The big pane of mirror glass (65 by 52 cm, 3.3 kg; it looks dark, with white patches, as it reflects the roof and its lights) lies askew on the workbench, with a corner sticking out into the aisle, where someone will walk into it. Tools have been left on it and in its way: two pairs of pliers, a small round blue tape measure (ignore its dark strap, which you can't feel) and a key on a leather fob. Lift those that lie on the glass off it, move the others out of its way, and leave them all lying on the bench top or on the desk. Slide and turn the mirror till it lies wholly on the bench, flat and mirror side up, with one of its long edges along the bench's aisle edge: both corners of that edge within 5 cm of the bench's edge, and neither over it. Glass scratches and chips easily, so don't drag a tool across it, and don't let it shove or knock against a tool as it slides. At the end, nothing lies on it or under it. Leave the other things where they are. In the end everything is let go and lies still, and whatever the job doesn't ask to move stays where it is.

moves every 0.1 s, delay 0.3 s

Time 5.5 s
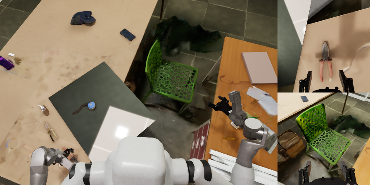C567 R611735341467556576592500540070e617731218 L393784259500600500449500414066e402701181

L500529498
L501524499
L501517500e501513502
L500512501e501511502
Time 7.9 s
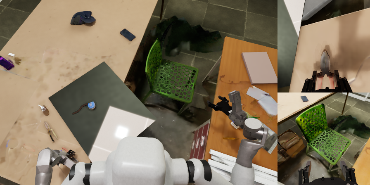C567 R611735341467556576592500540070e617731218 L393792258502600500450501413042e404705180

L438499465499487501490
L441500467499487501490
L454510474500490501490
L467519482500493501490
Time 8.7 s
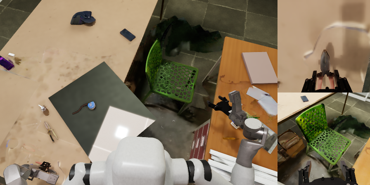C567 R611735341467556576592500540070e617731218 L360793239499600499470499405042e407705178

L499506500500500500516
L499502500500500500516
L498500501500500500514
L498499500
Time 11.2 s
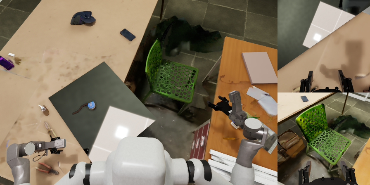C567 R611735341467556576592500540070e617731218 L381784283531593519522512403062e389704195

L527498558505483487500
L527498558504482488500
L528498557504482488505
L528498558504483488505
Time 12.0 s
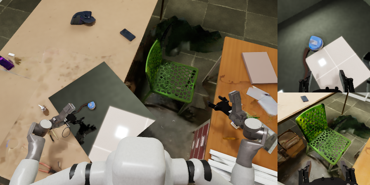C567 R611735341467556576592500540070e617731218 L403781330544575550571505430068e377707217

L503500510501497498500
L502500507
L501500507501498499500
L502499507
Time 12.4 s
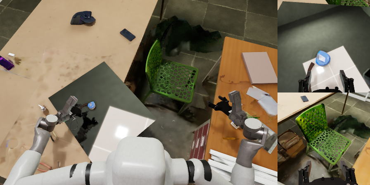C567 R611735341467556576592500540070e617731218 L407781339544571555577501437069e375704225

L502499506500498499500
L502499506
L500500504
L499500502e501504499
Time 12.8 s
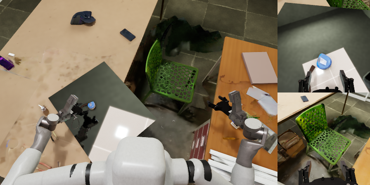C567 R611735341467556576592500540070e617731218 L408781341544570557579500439069e374703227

L499499501e501505497
L499498501
L499499501
hold
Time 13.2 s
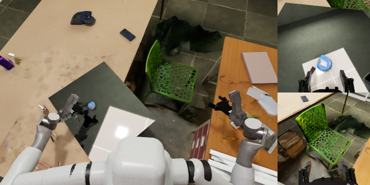C567 R611735341467556576592500540070e617731218 L409781342544570556579500439069e374703229

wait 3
L503508504
L505516507
L508525508
L508530509
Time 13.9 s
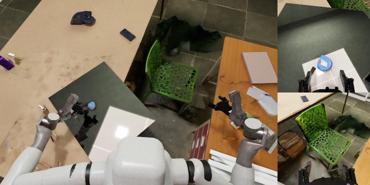C567 R611735341467556576592500540070e617731218 L409782343544569558580500440069e374699233

L508534505497502503500
L510533504497501502500
L508523503
L505517500
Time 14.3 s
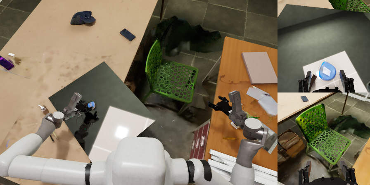C567 R611735341467556576592500540070e617731218 L412790349544568559580500440069e374687251

L502509499e501506504
L501504500e499505499
hold
hold
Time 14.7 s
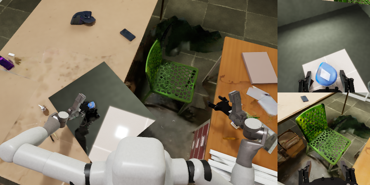C567 R611735341467556576592500540070e617731218 L414797350543570557580500440069e376687261

L501501498
L501501498
hold
hold
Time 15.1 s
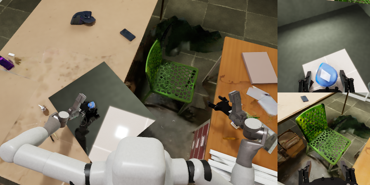C567 R611735341467556576592500540070e617731218 L414797350543570558580500440069e376688260

hold
L500500500500501499460
L500500500500501499460
L499500501501500500460
L500500500500500500460
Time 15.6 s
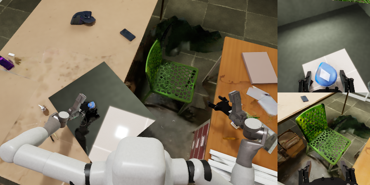C567 R611735341467556576592500540070e617731218 L414797349544569557579499439058e376688260

L500500500500500500460
L500500500500500500460
hold
hold
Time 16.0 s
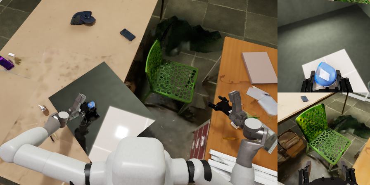C567 R611735341467556576592500540070e617731218 L414797350544569557580500439051e376688260

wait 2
L500490500
L500479500
L487467500501495499490
L474461500502490499490
L454473497502482499490
L444484497503478498490
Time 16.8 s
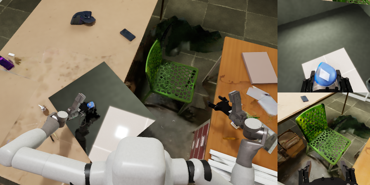C567 R611735341467556576592500540070e617731218 L412792348542571557580500440051e375691250

L438492496503475497490e511545449
L435492494503476499490e511527465
L433498489501476500490
L432499488501476500490
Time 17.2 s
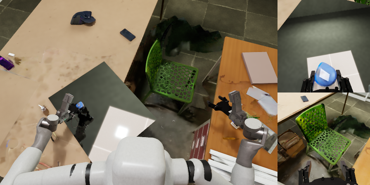C567 R611735341467556576592500540070e617731218 L391786345525570567594500465051e375706226

L433498489501477500490
L433498488500477499490
L433498489501476499490
L432497490501476500490
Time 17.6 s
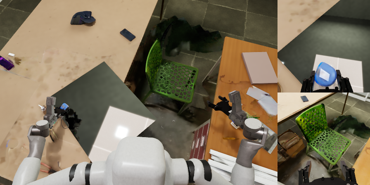C567 R611735341467556576592500540070e617731218 L364786340502570572600500497051e379713217

L433497489501477500490
L433497489501477501490e503516509
L433498489501477500490e502517514
L435498490501477499490
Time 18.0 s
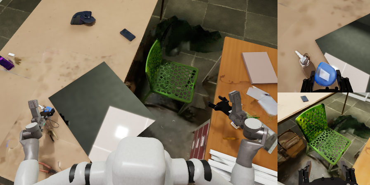C567 R611735341467556576592500540070e617731218 L337785334478570568595500530051e380718217

L434496490501476500490
L433496491501477501490
L434496492501477501490
L434495491501477501490
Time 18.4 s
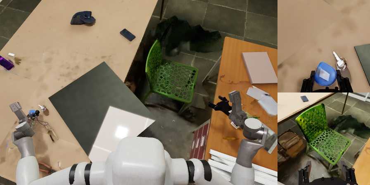C567 R611735341467556576592500540070e617731218 L310786328457570557580500560051e380722224

L448503494501482500490
L462513496502487500490
L483524500502493499490
L496528502501497499490
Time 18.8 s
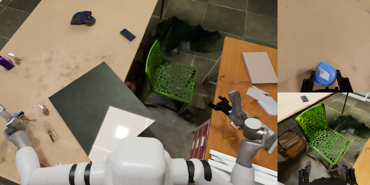C567 R611735341467556576592500540070e617731218 L285787323441569541559502581051e379724238

L500522503
L500515502
L500505502501500500516
L500501501501500500516
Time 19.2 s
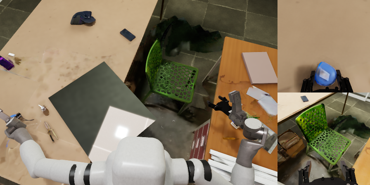C567 R611735341467556576592500540070e617731218 L281797322439570538554501584051e381727248

L500501500500500500514
hold
hold
hold
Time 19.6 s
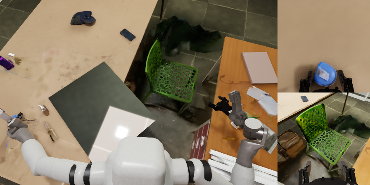C567 R611735341467556576592500540070e617731218 L280798323439569538553501584066e382728250

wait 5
L500490500
L500480500
L507466496499501499500
L517460492498503498500
L536471485496507497500
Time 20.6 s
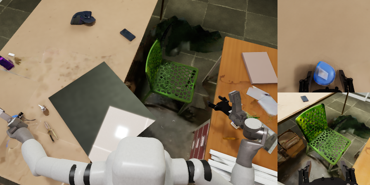C567 R611735341467556576592500540070e617731218 L281795323439570538553500585066e381727246

L551488479493508496500
L560499474491509495500
L561499475493509494500e514513458
L560498475494509494500e517515463
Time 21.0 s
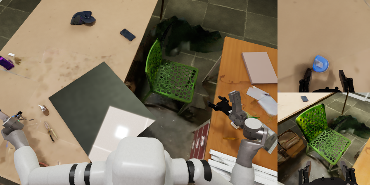C567 R611735341467556576592500540070e617731218 L294784318446575539558500581066e380724231

L559497477494508494500
L559496477494508494500
L560496478494509493500
L555497479494508494500e507488472
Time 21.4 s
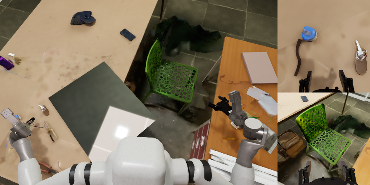C567 R611735341467556576592500540070e617731218 L319784309458583536568502574066e385727216

L550496481495507495500e502479474
L534498483495506498500
L523499489497504499500
L513500493e495480492
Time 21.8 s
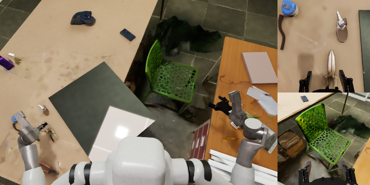C567 R611735341467556576592500540070e617731218 L343783301471589534575499566066e389727206

L508499496498501499500e491475494
L504500495497502500496
L504499497
L504499498e497489498
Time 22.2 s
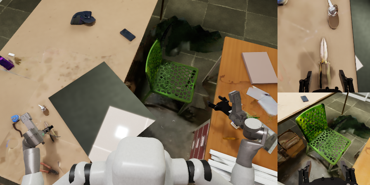C567 R611735341467556576592500540070e617731218 L350783299475591533577499563066e389721202

L502500499e497489498
hold
hold
hold
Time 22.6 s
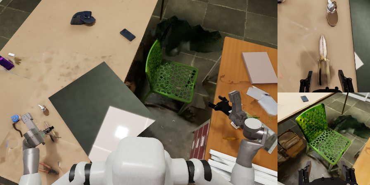C567 R611735341467556576592500540070e617731218 L351783298475591532578500563063e388717201

hold
L498506502
L496513504
L494524505500499500500
L492531507500498500500e489492513
L493530506e489491514
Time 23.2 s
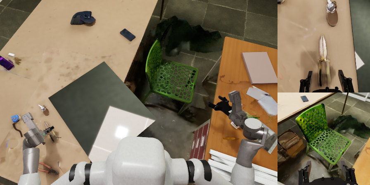C567 R611735341467556576592500540070e617731218 L350785299474591532578500562063e386716202

L493525503
L496518501
L498512501
L500506501
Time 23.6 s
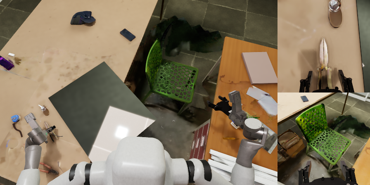C567 R611735341467556576592500540070e617731218 L347796301474591532577500564063e384714206

L500502501
hold
hold
hold
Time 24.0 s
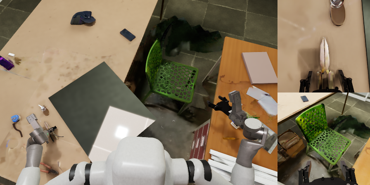C567 R611735341467556576592500540070e617731218 L347799302474591532577500564063e383714207

L499500500500500500460
L499500500500500500460
L500500500500500500460
L500500500500500500460
L500500500500500500460
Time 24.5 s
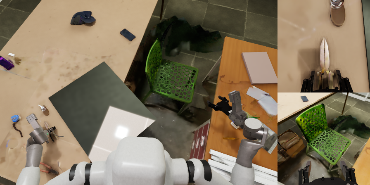C567 R611735341467556576592500540070e617731218 L347799302474591532577500564041e383714208

L500500500500500500460
hold
hold
hold
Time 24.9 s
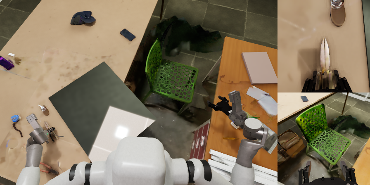C567 R611735341467556576592500540070e617731218 L347799302474591532577500564041e383714207

hold
L500491500
L500482500
L495468496500498500490
L490461489500497500490
L473472475501493501490
L461489461501489501490
L456500451500486500490e510492480
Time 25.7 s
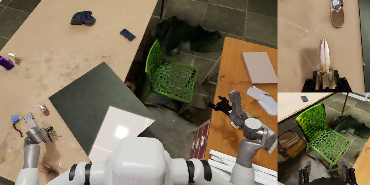C567 R611735341467556576592500540070e617731218 L345788300474592530576500565041e384714204

L457500452500486500490e507487483
L457501453499487500490
L458502454499487500490
L470512466500491500490
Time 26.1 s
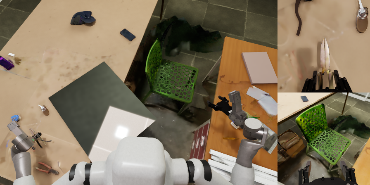C567 R611735341467556576592500540070e617731218 L330786284469591527565500576041e388713198

L481522477500494500490
L493528489500497499490e497497503
L498528496e496498505
L500521498
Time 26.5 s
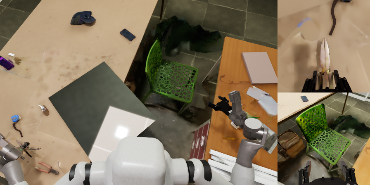C567 R611735341467556576592500540070e617731218 L318790270466591522554500584041e389712196

L500514498
L499505501500500501516
L500501501500500501516
L500500500500500500514
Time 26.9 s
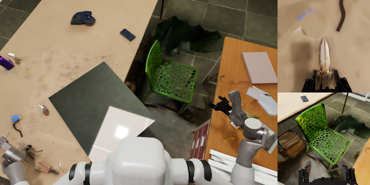C567 R611735341467556576592500540070e617731218 L317799269466591522553500584041e389712197

hold
hold
hold
hold
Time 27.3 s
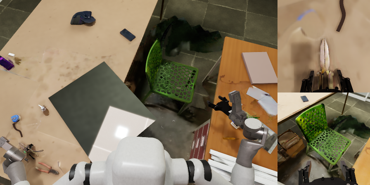C567 R611735341467556576592500540070e617731218 L317799269465591522554500584055e389712197

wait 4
L500490500
L500479500
L502467511500501501500
L505461521501503502500
L510473545503506503500
L514488559503508503500
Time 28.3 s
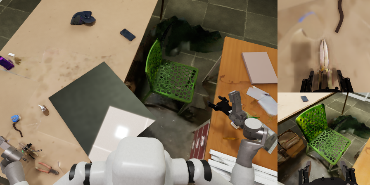C567 R611735341467556576592500540070e617731218 L318792270466592521553500585055e388711198

L518496567502509503500
L517497566502509503500
L518497565503509503500
L517497564503509503500
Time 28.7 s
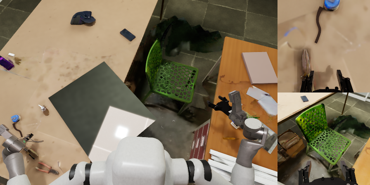C567 R611735341467556576592500540070e617731218 L322785291465589528561499579055e383709205

L517498563502509503500
L515497561502508504500
L511498547501506503505
L509499536500505502505
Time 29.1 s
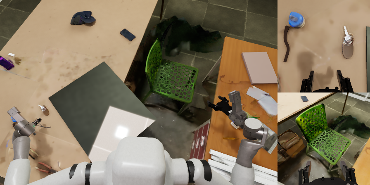C567 R611735341467556576592500540070e617731218 L329784317465587536570499571055e376704220

L504500520500503502500
L501500509
L500502503
L501501505
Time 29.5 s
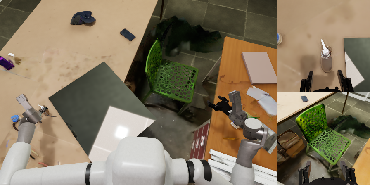C567 R611735341467556576592500540070e617731218 L333782334466585540575499566060e373697234

L501501503
hold
hold
hold
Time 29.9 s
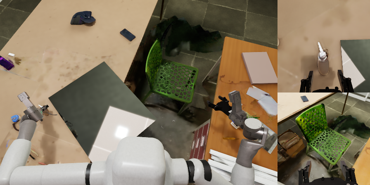C567 R611735341467556576592500540070e617731218 L333783335465585540575500566060e372695237

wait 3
L497507502500501500500
L495513503
L491524504499501501500
L489531506499502501500
L489530504
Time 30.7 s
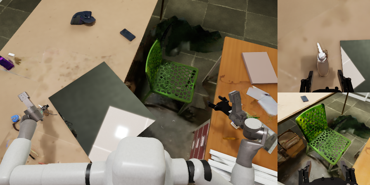C567 R611735341467556576592500540070e617731218 L332785336466585541576499565060e373694241

L490525502
L494518502
L497513500
L498507499
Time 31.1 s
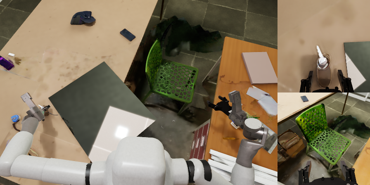C567 R611735341467556576592500540070e617731218 L329796339466585541577499564060e373691250

L499503499
hold
hold
hold
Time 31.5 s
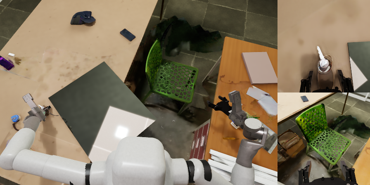C567 R611735341467556576592500540070e617731218 L328799339466585540577501564060e374691255

L500500500500500500460
L500500500500500500460
L500500500500500500460
L500500500500500500464
L500500500500500500464
